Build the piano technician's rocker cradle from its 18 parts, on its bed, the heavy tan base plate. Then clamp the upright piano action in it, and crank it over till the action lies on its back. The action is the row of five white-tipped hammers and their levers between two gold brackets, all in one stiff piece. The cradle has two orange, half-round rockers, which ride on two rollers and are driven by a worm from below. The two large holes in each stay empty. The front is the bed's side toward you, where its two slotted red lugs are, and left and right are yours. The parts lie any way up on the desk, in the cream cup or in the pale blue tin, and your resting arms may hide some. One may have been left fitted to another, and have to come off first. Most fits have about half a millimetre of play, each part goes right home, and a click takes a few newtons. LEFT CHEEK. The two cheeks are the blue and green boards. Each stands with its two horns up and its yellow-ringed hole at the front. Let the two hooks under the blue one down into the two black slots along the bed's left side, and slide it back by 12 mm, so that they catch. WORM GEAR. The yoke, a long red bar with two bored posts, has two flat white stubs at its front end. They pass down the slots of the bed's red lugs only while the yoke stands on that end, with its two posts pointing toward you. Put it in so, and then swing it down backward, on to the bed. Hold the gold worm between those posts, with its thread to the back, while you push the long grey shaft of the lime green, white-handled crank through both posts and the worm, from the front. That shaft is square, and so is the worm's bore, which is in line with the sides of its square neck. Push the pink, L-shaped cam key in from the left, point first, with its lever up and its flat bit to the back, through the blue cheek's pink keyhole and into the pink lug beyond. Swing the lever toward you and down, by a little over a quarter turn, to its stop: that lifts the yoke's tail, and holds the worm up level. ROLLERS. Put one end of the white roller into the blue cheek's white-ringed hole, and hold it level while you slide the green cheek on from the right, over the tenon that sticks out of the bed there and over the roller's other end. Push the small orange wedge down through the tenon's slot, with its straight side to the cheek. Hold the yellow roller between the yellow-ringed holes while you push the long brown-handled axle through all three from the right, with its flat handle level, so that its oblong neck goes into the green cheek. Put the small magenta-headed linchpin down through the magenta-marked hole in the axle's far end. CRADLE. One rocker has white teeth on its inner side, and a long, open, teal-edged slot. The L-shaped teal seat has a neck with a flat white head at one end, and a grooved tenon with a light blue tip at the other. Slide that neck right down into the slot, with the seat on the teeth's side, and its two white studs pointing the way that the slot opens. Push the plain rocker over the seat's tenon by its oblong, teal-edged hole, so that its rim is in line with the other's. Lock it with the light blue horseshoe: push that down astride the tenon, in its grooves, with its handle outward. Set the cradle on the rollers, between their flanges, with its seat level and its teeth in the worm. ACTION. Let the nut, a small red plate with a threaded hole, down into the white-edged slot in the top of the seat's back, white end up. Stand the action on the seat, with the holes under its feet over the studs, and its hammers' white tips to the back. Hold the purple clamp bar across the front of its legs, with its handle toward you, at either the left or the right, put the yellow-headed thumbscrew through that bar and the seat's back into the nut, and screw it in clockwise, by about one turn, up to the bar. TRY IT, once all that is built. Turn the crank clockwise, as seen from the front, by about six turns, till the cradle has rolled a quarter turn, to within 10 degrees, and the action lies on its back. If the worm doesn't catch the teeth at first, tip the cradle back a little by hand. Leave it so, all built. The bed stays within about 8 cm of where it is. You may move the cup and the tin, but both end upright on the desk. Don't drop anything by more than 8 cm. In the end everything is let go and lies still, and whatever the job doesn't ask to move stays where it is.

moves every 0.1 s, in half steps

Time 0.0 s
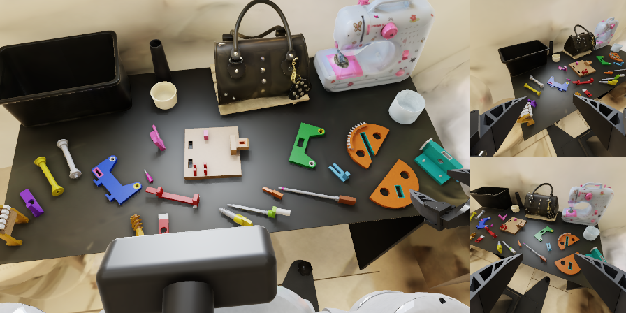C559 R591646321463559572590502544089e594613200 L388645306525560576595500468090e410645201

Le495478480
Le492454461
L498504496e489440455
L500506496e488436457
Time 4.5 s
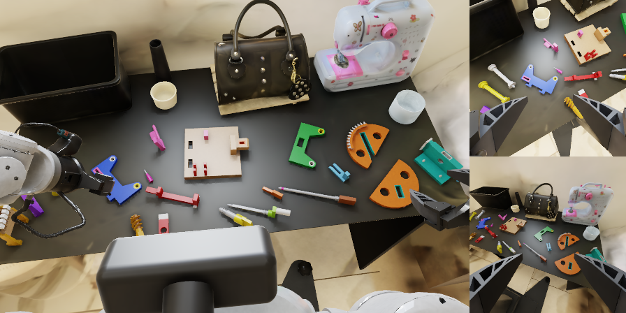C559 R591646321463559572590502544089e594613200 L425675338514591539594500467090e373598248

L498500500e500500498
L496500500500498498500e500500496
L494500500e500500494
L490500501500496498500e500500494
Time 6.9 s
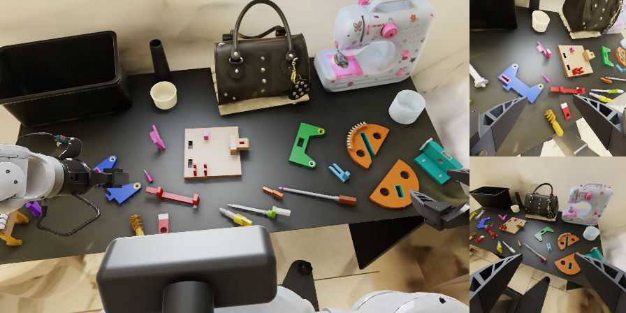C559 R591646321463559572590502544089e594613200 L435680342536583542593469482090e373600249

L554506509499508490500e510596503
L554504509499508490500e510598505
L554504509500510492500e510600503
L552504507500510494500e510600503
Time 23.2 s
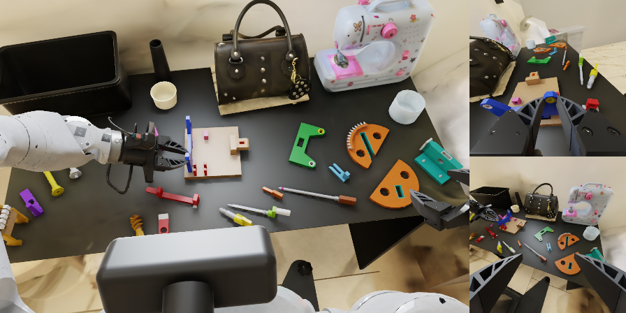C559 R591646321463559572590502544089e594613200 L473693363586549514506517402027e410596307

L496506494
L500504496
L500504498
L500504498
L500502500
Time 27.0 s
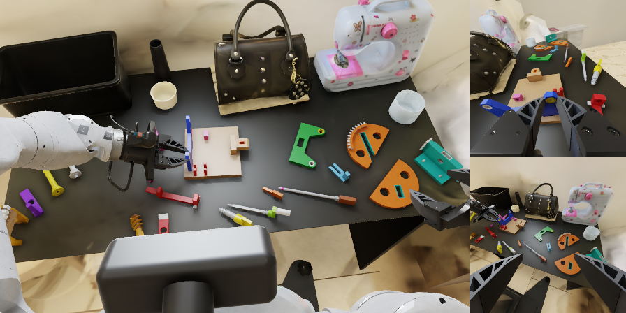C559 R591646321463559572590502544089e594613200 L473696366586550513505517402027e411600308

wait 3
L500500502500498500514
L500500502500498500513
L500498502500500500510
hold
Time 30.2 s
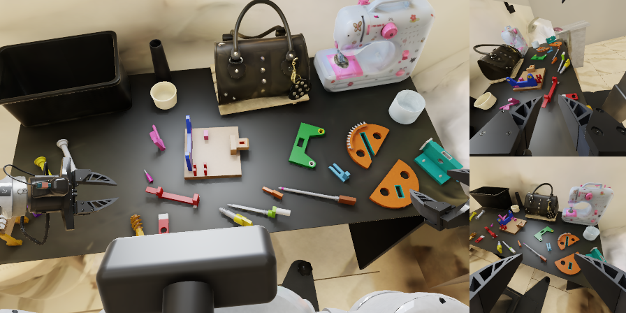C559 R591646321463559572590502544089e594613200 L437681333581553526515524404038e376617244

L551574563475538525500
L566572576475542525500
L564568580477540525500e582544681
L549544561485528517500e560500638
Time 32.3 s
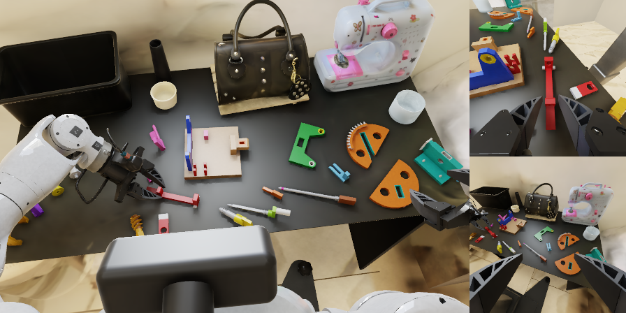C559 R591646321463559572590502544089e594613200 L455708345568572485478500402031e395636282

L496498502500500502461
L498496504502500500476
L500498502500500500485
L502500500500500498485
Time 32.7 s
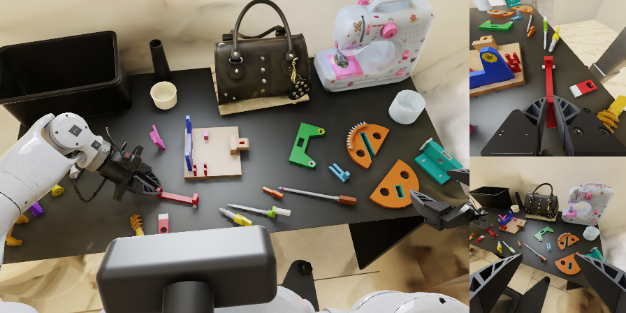C559 R591646321463559572590502544089e594613200 L455707346567572485478500402016e395635282

L502500500500500498485
L500494500
L500490500
L500476500
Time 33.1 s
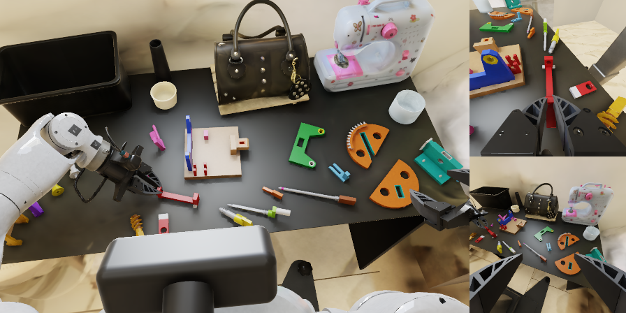C559 R591646321463559572590502544089e594613200 L455706345568572485478500402016e394634282

L500464500
L498464504e482468503
L498470504e484466505
L494484504
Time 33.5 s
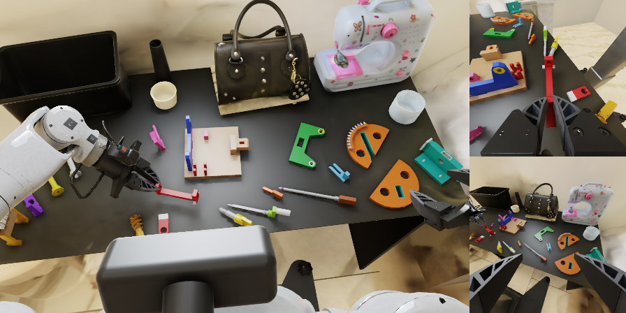C559 R591646321463559572590502544089e594613200 L455700345568572485478500402016e392630282

L498494504
hold
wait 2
L506486504514504505490
L512472507528508508490
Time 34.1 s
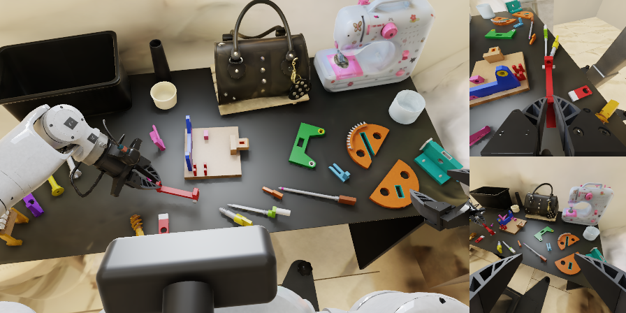C559 R591646321463559572590502544089e594613200 L456699346566574489476506403016e390628281

L524448509551520517490
L531432516571528526490
L543424516578538532490e467446480
L543430516578540540490e478450493
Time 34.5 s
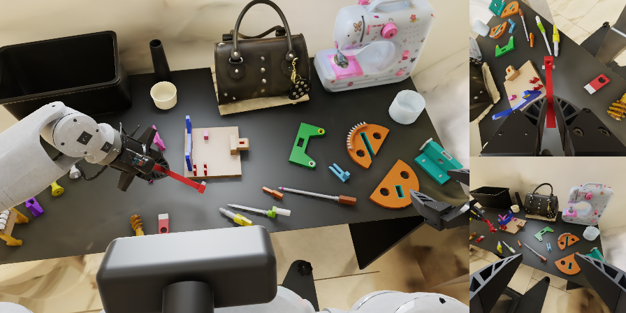C559 R591646321463559572590502544089e594613200 L463687350549586517452543424016e384620277

L545436515573542550490
L547440515569542554490
L553450513561544560490
L555456515556542565490
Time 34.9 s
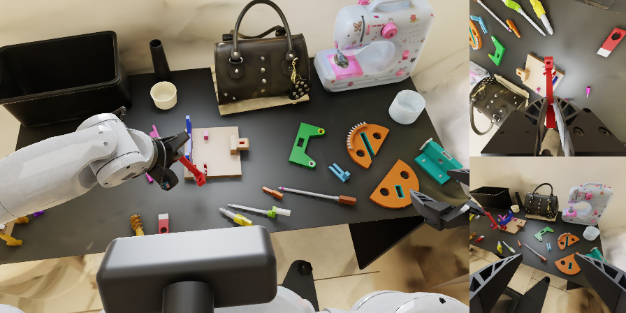C559 R591646321463559572590502544089e594613200 L470676355520585549415540465016e388616285

L557466515550540569490
L557476511544538571490e592456605
L546496507529528554490e583452587
L531504510520518537490
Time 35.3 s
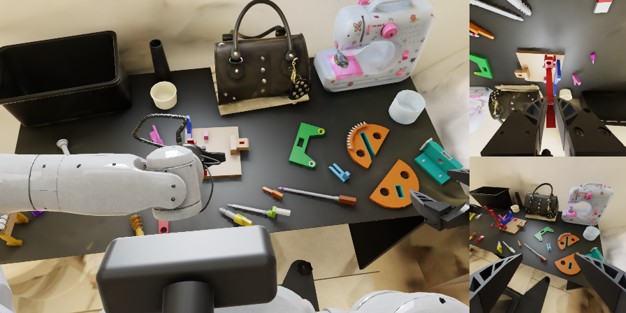C559 R591646321463559572590502544089e594613200 L479674357498573568400504493016e402610301

L511512511511508519490
L508516502504504506490e521480517
L500510502e511478511
L500498504
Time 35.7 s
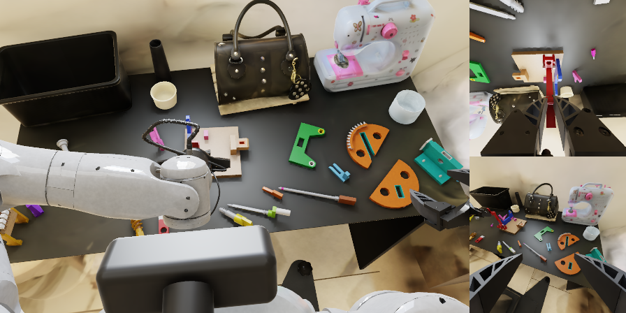C559 R591646321463559572590502544089e594613200 L480676357496571571400499495016e407608305

L500496504
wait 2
L500502502
L500504500498498500490
L498506500
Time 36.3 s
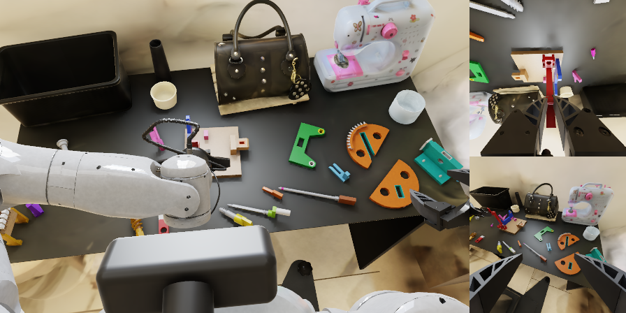C559 R591646321463559572590502544089e594613200 L479677357496571570400499495016e407607305

L500506500e508474508
L500508500e512468509
L498504504
L498506502
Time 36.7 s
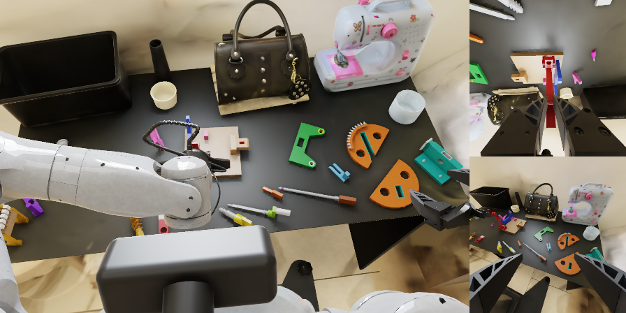C559 R591646321463559572590502544089e594613200 L479678357496571570400499495016e409603307

L500508500
L500508500e510478507
L500508500e512472509
hold
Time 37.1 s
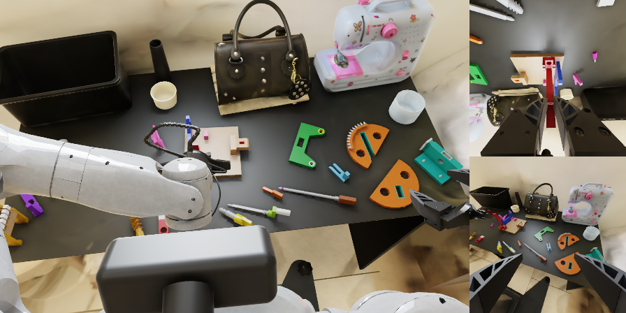C559 R591646321463559572590502544089e594613200 L480680357496571570400499495016e410601308

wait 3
L498502500
L498504500
L498508500
L500512500e512484507
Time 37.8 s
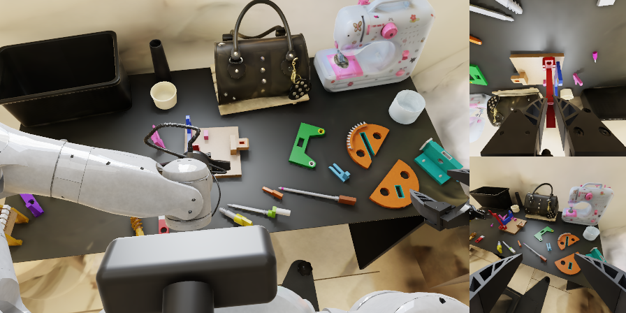C559 R591646321463559572590502544089e594613200 L480681357496571570400499494016e411601308

L500514500e516480507
L500510502
L500508502
L498506500
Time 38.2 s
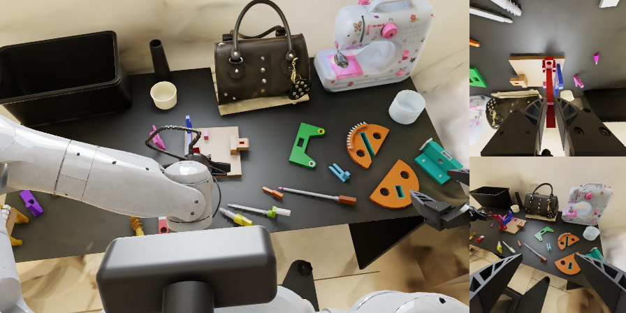C559 R591646321463559572590502544089e594613200 L480682357495571570400499495016e413599309

L498504500e506488502
Le506488502
hold
hold
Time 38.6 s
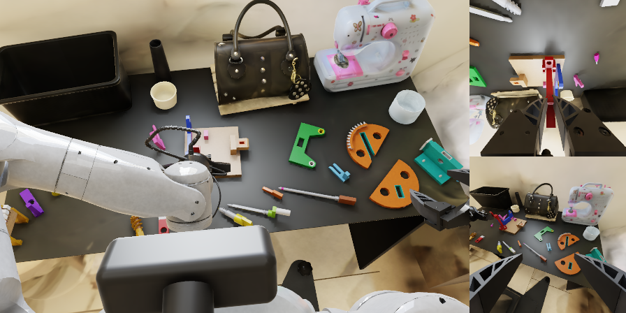C559 R591646321463559572590502544089e594613200 L480682358495571570400499495016e414597309

L500504500
L500504500
L498504500
L498504498
L498504498
L500504498
L500504498
L498504498
L498504498
L498504500496500498490
L498504504494498498490
L499504510486498499490
L499502518476500499490
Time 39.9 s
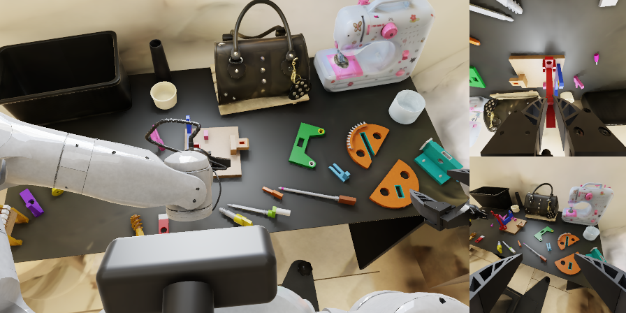C559 R591646321463559572590502544089e594613200 L480682359495574567400499494016e413597309

L497504526466500496490e494476496
L496504532460498496490e504476500
L496508538456498498490
L496510542456498498490
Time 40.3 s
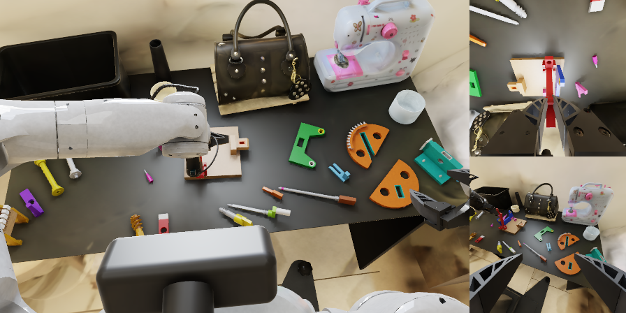C559 R591646321463559572590502544089e594613200 L479682366497592540400500495016e414593309

L496516544466498498490
L497520546478498499490
L498524544488498499490
L498528542492498500490
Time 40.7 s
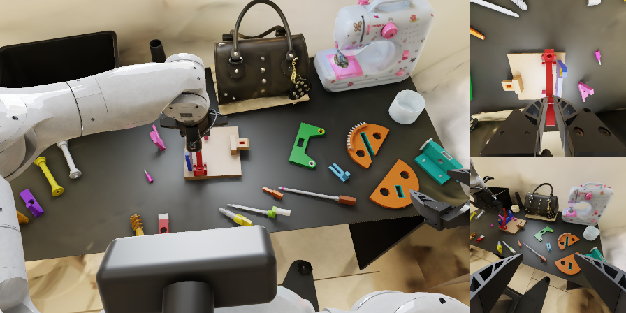C559 R591646321463559572590502544089e594613200 L478686375498597525400500494016e421595312

L498532538494498500490
L498536534494498500490
L498542530494500500490
L499546526494500500490e539520510
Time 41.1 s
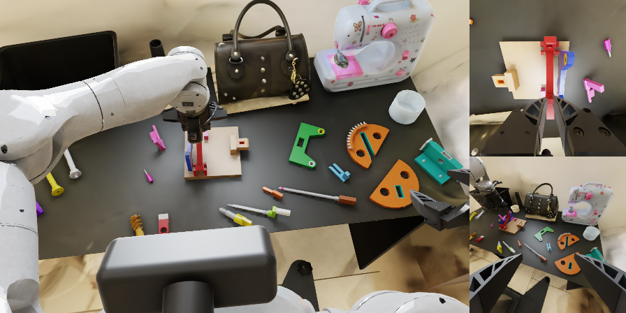C559 R591646321463559572590502544089e594613200 L478692383499598522400500494016e428600314

L497546520e538520508
L497544514494500502490
L500540508494500500490
L500536504
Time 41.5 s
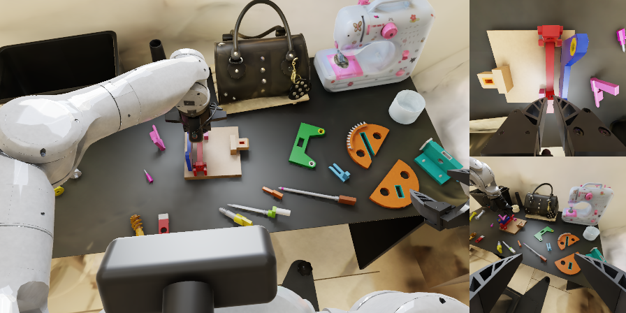C559 R591646321463559572590502544089e594613200 L478700386499598519400500493016e434604315

L500528500496500500490
L500520496
L500514496
L500510494
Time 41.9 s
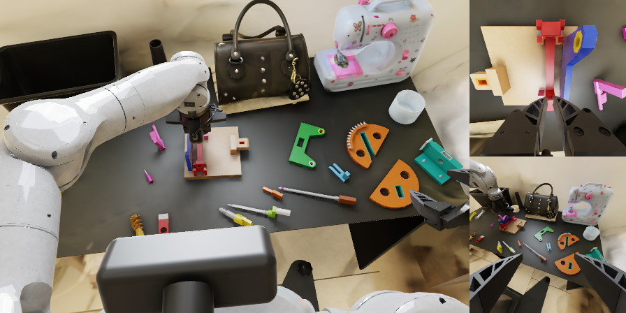C559 R591646321463559572590502544089e594613200 L478702387499598518400500493016e436606315

L500508494
L500506494
L500506494
L500508494
L500506496
L500506496
L500504496
L500504496
L500504496
L500504496
L500504496
L500504496
L500504496
L500504496
L500504496
L500504496498500502514
L500504496498500502507
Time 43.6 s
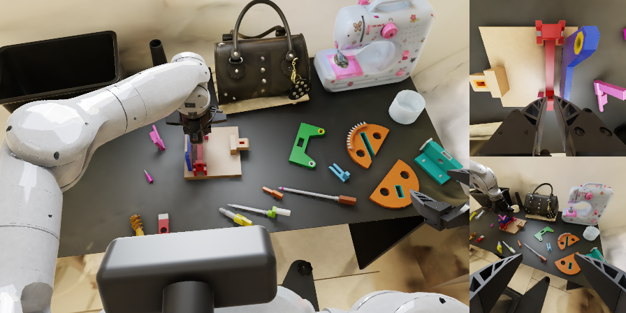C559 R591646321463559572590502544089e594613200 L478703386498599517400500493021e436606315

L500494496
L500478504
L506460496502496498500
L513446489502492496500
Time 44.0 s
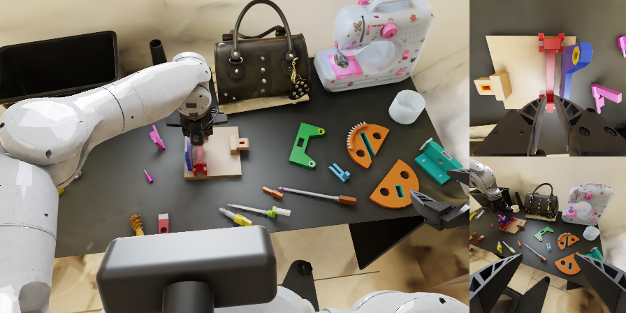C559 R591646321463559572590502544089e594613200 L478700383498599516400500492023e435605315

L538454464498474494500
L559470443496456492500
L583490419495448488505
L591498409493440488505
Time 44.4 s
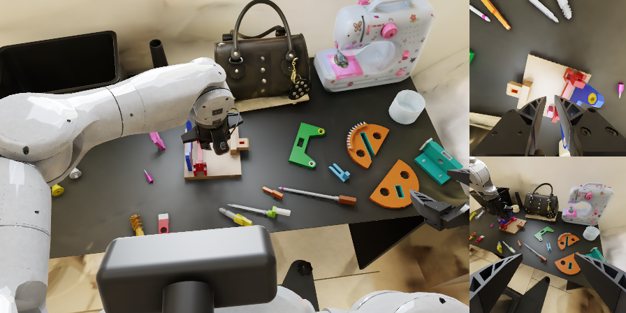C559 R591646321463559572590502544089e594613200 L490696370499599513410505457025e434603315

L594506401489438489505e530502504
L600508400489440489500e540504504
L596506405490440491500
L598506403490438491500
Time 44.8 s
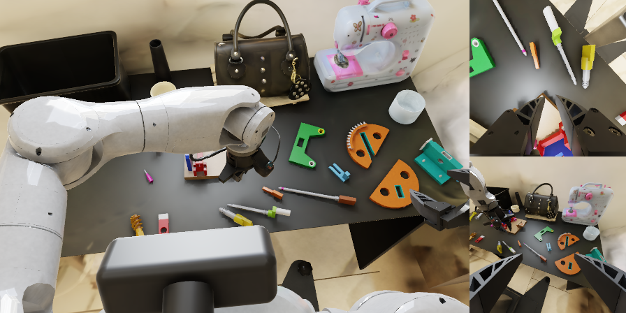C559 R591646321463559572590502544089e594613200 L509698350501600506442506419029e440606316

L596508403488442493500
L594508405488446493500
L572506430492460494500
L553504449492474496500e540472502
